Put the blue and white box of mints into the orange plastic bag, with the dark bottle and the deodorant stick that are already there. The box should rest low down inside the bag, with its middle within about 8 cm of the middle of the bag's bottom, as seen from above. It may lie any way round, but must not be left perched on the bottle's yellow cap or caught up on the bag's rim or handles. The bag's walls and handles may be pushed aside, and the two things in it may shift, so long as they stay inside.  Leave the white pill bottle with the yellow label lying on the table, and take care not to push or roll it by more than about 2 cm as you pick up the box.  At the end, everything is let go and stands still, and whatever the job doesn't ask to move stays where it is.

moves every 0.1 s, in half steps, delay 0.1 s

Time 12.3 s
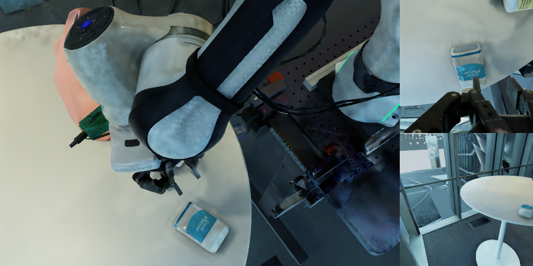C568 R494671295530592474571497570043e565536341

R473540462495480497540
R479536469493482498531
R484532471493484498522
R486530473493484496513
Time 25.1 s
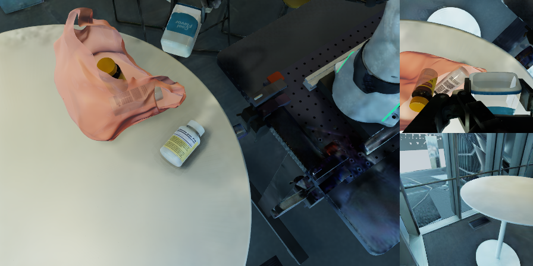C568 R495658378491596472594499466058e598531370

R504502499
R504502499
R503502497
R503502497
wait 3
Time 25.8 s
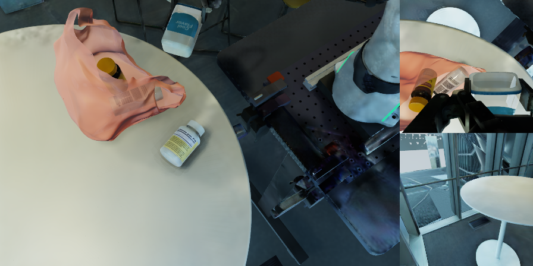C568 R495658378492596472594498466058e598531369

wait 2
R476522503513498503490
R454542507526496503490
R452544505526496505490
R440558502532496504490
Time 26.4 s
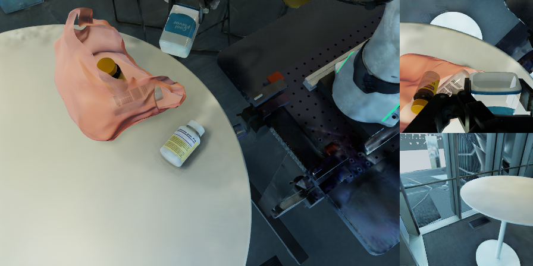C568 R493660379491597477594501467058e595530369

R430566503535496507490
R437554505531496506490
R435558491528496505490
R430560480526496505490
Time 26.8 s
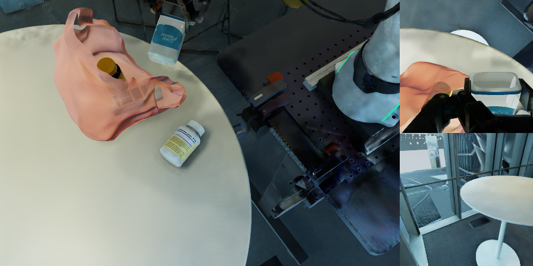C568 R486667379490599492595507470058e584531365

R441548481521498507490
R445546459512500505490
R450544441504504505490
R459530451
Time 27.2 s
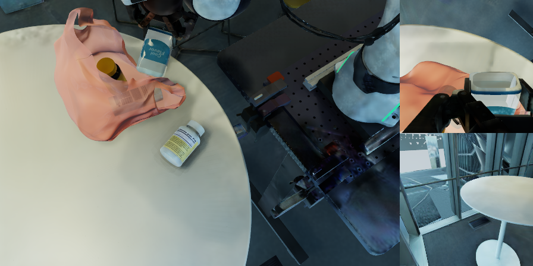C568 R479674375489599501595511471058e573532361

R462530446497504505490
R467530447495506505490
R471524456495506505490
R472526460487514504490
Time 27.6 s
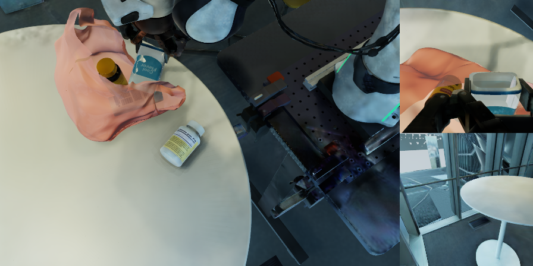C568 R475678367488599500595511470058e567534358

R473528464476522503490
R471530471471524502490
R474530482474522503490
R479528491478518502490
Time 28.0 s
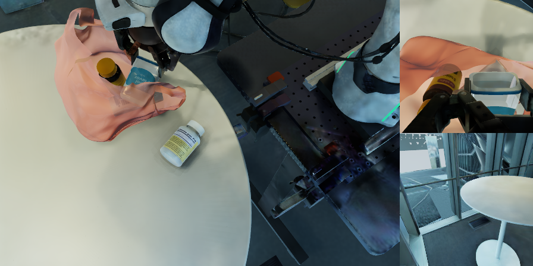C568 R473680362487599491591508458058e563535356

R484522496484512500490
R486520494485508500490
R487518491486506502490
R487520489486506502490
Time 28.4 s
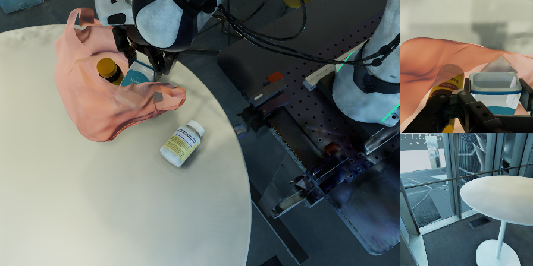C568 R471683361486598483587504451058e559537356

R487522491486506502490
R490518494488504501490
R493514498492500502490
R496510499
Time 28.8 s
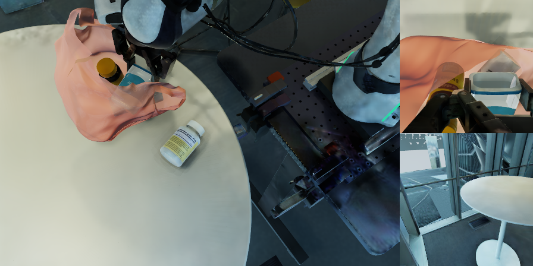C568 R470685360486597478585501448058e557538357

R496508499
R498506499
R498506499
R498506501
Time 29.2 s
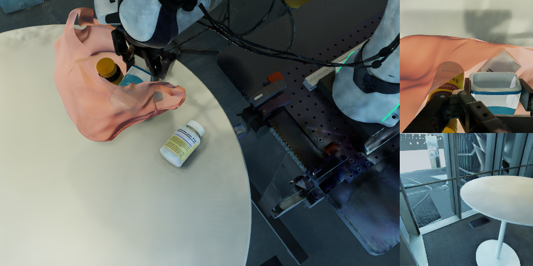C568 R469686359485596477585501448058e556539357

R499504502
hold
hold
hold
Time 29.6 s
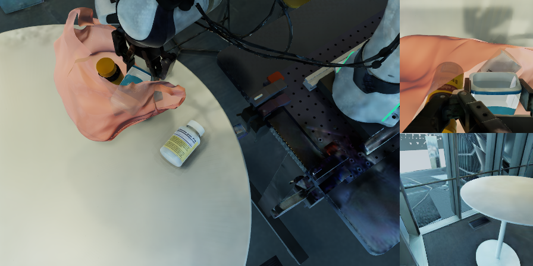C568 R469686359485596476586501448058e555539357

hold
R500500500500502500514
R500500500500502500513
R500500500500500500513
